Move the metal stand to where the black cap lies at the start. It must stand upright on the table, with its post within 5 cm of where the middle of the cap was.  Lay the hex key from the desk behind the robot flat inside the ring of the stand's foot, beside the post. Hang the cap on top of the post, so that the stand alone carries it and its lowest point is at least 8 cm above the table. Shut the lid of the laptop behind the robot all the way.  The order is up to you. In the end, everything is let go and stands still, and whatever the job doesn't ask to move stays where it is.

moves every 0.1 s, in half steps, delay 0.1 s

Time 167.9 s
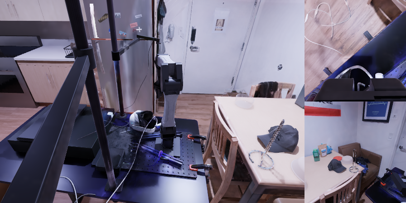C533 R515638471510599511558503419002

R577514512491554498499
R578512508491554498499
R580512506491554498499
R578512502493554499499
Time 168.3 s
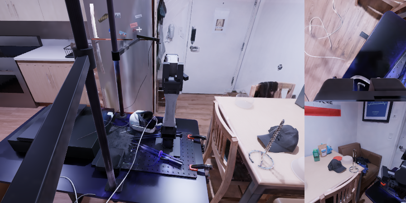C533 R528638473511599507533503406002

R578514499493556499499
R580514493492556501499
R580514490492556501499
R580514488492554501499
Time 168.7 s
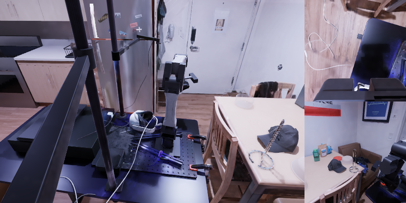C533 R541638473512599504506503400002

R578514484493554502499
R577514479492554503499
R576514477492554503499
R575514472493554505499
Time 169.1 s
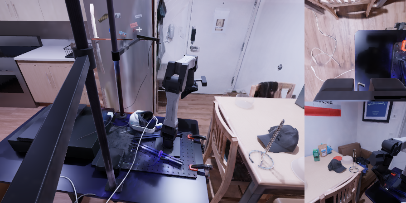C533 R554638469512599500478502403002

R573514471495554503499
R571514464495554503499
R569514464495554506499
R568514461495554506499
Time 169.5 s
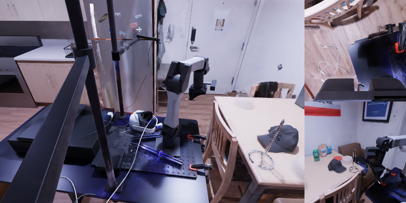C533 R567639463511599497452503412002

R568514459495556506499
R568516456498554506499
R568518453498554506499
R546518469498538506499
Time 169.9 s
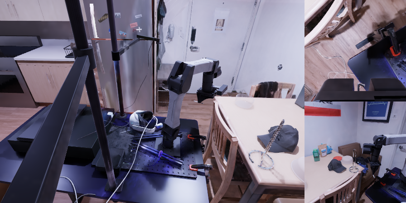C533 R578639455509599494429502429002

R549524471499536502499
R556528469500536500499
R556528472501534498499
R572536467502536494499
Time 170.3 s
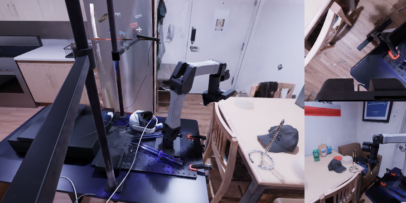C533 R585640448508599493418502443002

R577544469502534491499
R579548471504534490499
R583556466502534489499
R584560465502534489499
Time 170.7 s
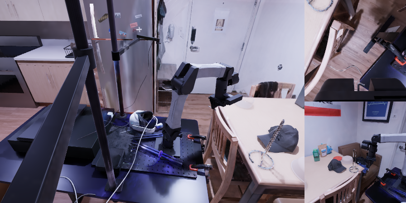C533 R596642442512599495410509458002

R588562463502534486499
R566552476501524490499
R568554474499522489499
R572556473501524487499
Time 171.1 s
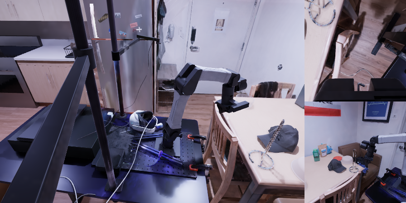C533 R605646438517598495406515470002

R582564461500530484499
R567558466499524489499
R569558467499524486499
R574558467500524484499
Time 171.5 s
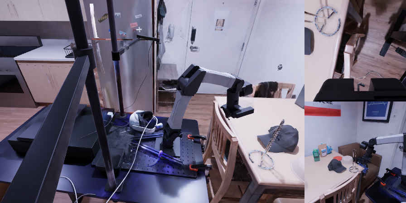C533 R615650433523597495404522481002

R584566459500528482499
R569560464498524487499
R570562463499524486499
R573560463499526483499
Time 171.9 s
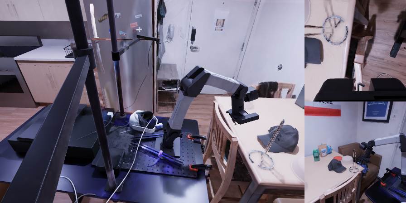C533 R624655428529596495405528490002

R582566455500530482499
R564560460498524487499
R566564462498524487499
R568566461499524486499
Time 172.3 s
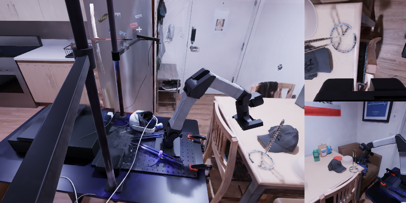C533 R634660423536593493407536501002

R576572455499528483499
R561564461499524486499
R560566462499524486499
R561570463499522486499
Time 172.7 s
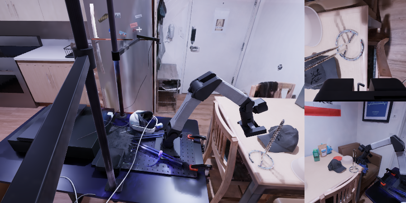C533 R643666418542590490410542510002

R565586459499524486499
R550576464498520490499
R546578466498518490499
R546578469498514487499
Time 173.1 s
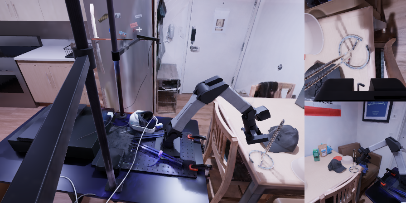C533 R650675414544589488413545517002

R548590470498514487499
R535584472497512492499
R527576476497510495499
R523564480497508495499
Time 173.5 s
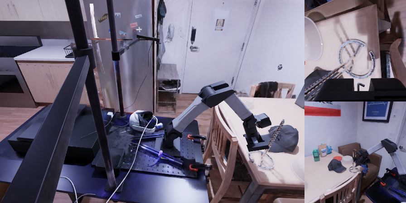C533 R655685411546588487414548519002

R521562482497508492499
R519560482497508495499
R516554482497506495499
R512550484497506497499
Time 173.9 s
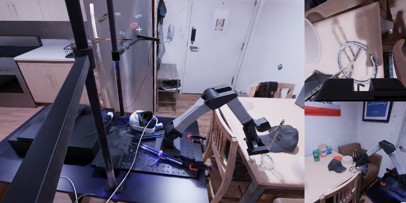C533 R657691410548587487416550520002

R510548485497506497499
R509546487497506497499
R509544487497506497499
R509544487497506497499
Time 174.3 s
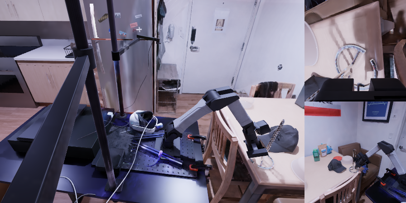C533 R658694409549586487416551520002

R509540487496506499499
R506534487496504499499
R506528487496504499499
R508524488497504497499
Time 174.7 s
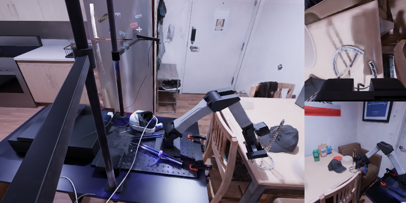C533 R658696409548586486416550521002

R508522488497504497499
R508524488497504497499
R504522490
R504514493
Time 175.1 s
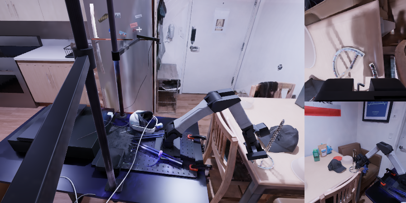C533 R659698408549586486417551521002

R504504495
R504498498
R503496500
hold
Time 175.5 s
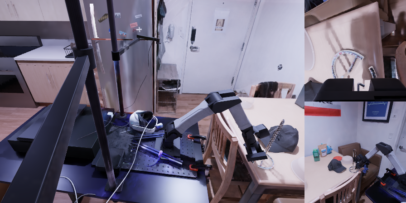C533 R659699408549585484417552521002

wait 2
R501504498
R504510495
R504512495
R502518494
R502520494
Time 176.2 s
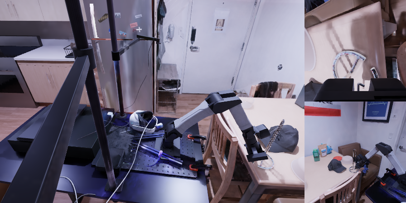C533 R660700407550585484417552521002

R504516495
R504516498
R503516500
R503512500
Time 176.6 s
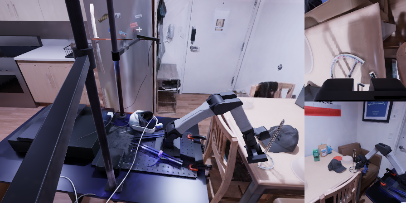C533 R660702406549586484417552522002

R502516501
R502516501
R502514501
R499516502
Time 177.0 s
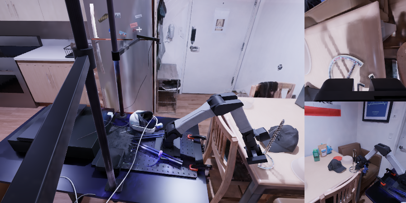C533 R661704406549586484417552522002

R500518500
R500514500
R499518502
R499518502
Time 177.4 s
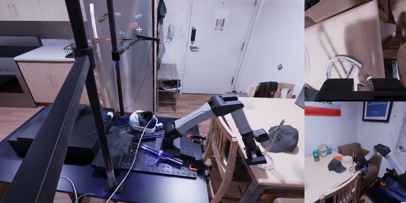C533 R660706406549586484417552522002

R500514503
R500516503
R500518503
R500516503
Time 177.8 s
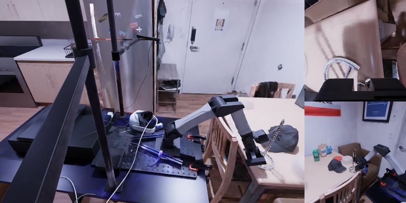C533 R661707406550585484417552522002

R500500500500500500499
R500500500
hold
hold
hold
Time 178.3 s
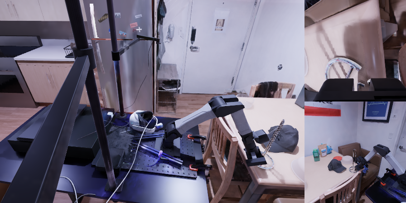C533 R662707406550585484418553522002

R497504500
R497504500
R497504500499500502514
R494504500499500502510
R494506500500500503509
R490508502
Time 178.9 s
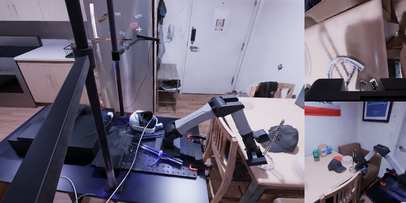C533 R662707406551584483419554522010

R490508502
R490508502
R490508502
R489476504500498503500
R486446507499496504500
R476426521490482502500
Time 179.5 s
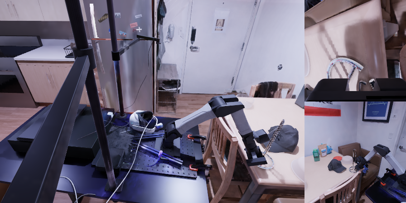C533 R661707406550585483418552522010

R471404536482468500500
R470390546476458497500
R472390556473452495500
R470398559470448495500
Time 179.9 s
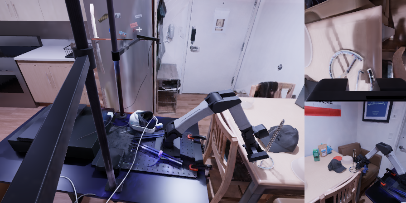C533 R657696410551585484415552505010

R463408555469448499500
R459414549467448501500
R456416547467450501500
R460424542466450499500
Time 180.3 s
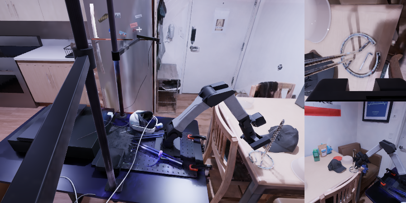C533 R653686418555582486417551477010

R464432538466450499500
R474448530464450498500
R479462521463450500500
R487472515463452497500
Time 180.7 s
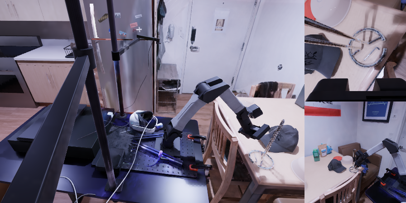C533 R650681424558581487426545450010

R494474513463452497500
R501474514463450494500
R508474518463450491500
R515474519464450490500
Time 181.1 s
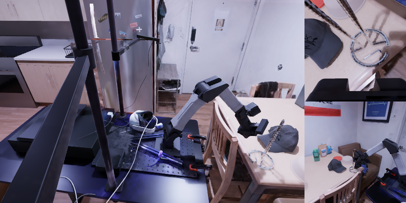C533 R647682425558580486439532428010

R523474520465450488500
R527476521465450485500
R531478519465450485500
R533482521465450485500
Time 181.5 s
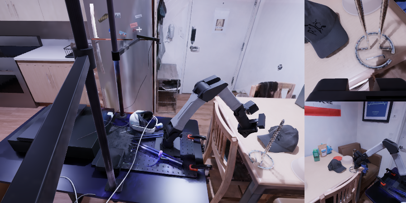C533 R647682427562578488458520411010

R531486522467450487500
R533488523467450487500
R534484525467448487500
R536482526465448485500
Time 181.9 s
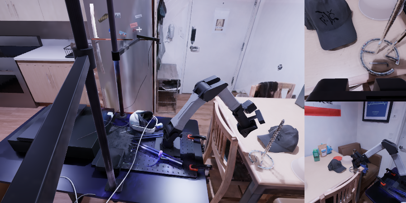C533 R648684428564576490480504402010

R537480527466448484500
R539482526465450482505
R540482524465450482505
R540484524465452482507
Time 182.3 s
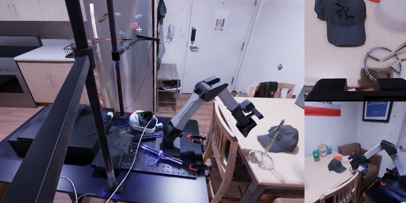C533 R650685430567574493503488401015

R540484521463452481505
R540482521463454481507
R540482521463454481500
R537484522461454481507
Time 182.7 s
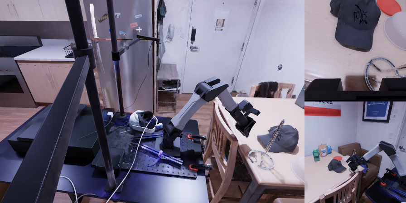C533 R653686431571570496524470407022

R535486520461454481505
R535488520461454481507
R532488518462454483500
R530490518461454484507
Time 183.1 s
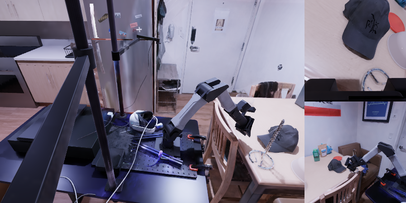C533 R656686432575567498540453422030

R525494520461454484505
R524496524462452485507
R520500526461452487500
R524506524461452487506
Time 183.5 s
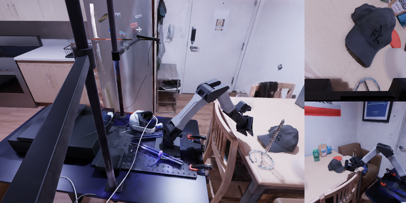C533 R659686433577563500550439439037

R528510522461450487500
R542522521461452487500
R556528518462452485500
R571524517466456484500
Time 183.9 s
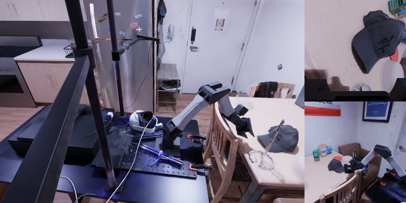C533 R663693433577563504561428467041

R578508518473460479500
R577488512480466477500
R562472512487476478500
R553472512490480481500
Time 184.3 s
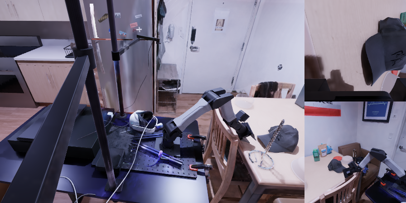C533 R670700433578562507562423487041

R546478514492480482500
R545486515493482483500
R538490512495484488500
R535490509495486488500
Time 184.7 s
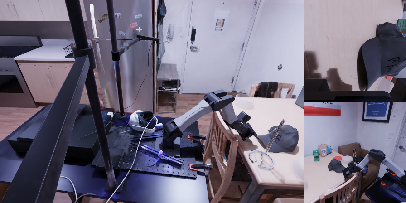C533 R674701434579560509561421495041

R535486509495486488500
R536484510496486486500
R535484509498486487500
R529482509499488489500
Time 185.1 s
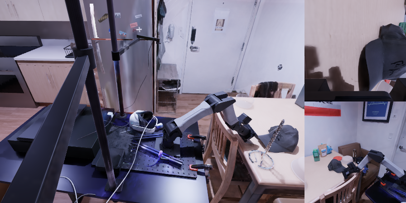C533 R676702433580560510560420500041

R525478511502492489500
R522476511502492489500
R521476513504494490500
R519476511504494490500
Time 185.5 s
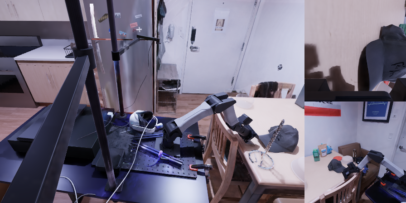C533 R677702433580560510560420502041

R519478511504494490500
R518480510504496490500
R513486506502496494500
R506492502
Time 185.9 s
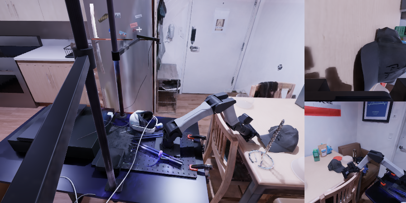C533 R679700435581557513557418502041

hold
hold
hold
R497502500
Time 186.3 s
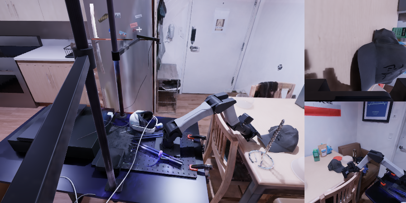C533 R680699435582556514556417502041

R497502500
hold
hold
R497502500
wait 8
R507508495500502497500
R515514492
R528516493501502493500
R539514492501502490500
R545504491501502487500
R545492494502502486500
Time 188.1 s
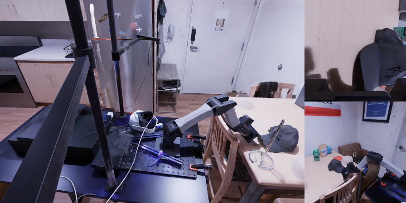C533 R684703435583554513555416502041

R540490497502500489500
R528492495501500490500
R524494497499500492500
R523496499501500493500
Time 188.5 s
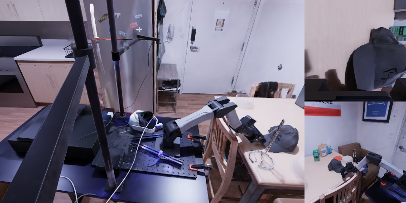C533 R688702435585551513551414501041

R527496500502500491500
R525494498501500493500
R525496498501500493500
R520498496
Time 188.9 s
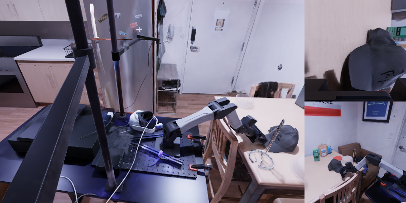C533 R691701436587548514549413500041

R512502495
R507506492
R505506494
R505506494
R505504494
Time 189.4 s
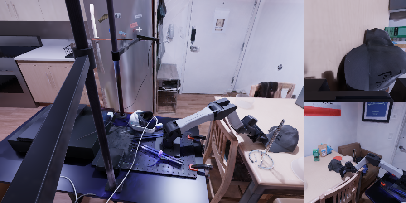C533 R692700436587547514548412500041

R504504495
R503502497
hold
R502496504
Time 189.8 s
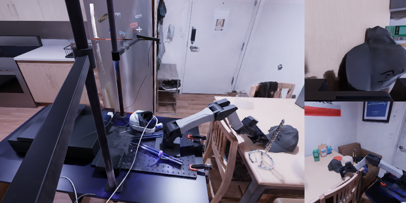C533 R692701434587547513548412500041

R502498504
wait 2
R499498502500500500460
R499498502500500500460
R499496502500500500474
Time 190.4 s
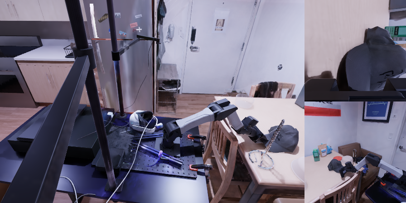C533 R693700435588546514546411501018

R494502500500500503483
R494500500500500503484
R494496500500502503485
R494486500500502503485
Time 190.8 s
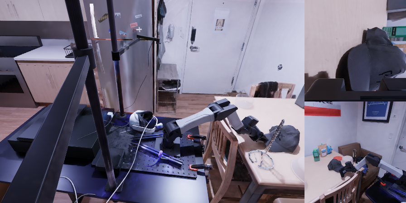C533 R693700435588545514546411501016

R493476499
R506454500500500497490
R517432502499500492490
R530410502499500483490
R540386503500498476490
R546362503502496467490
R544348501503494460487
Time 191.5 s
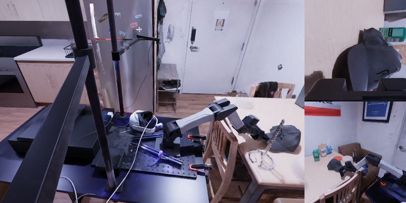C533 R696695436590541514541409502012

R538340499504492453489
R531358501503492460491
R524354503506490457494
R517350505506488454500
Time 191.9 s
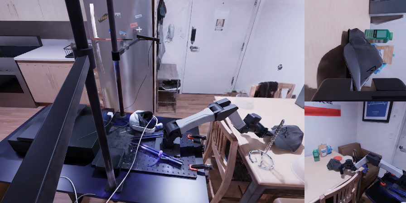C533 R700686435594529518529404503004

R514336505506486444500
R516344503505490451500
R514352502506494457500
R510370501505498467498
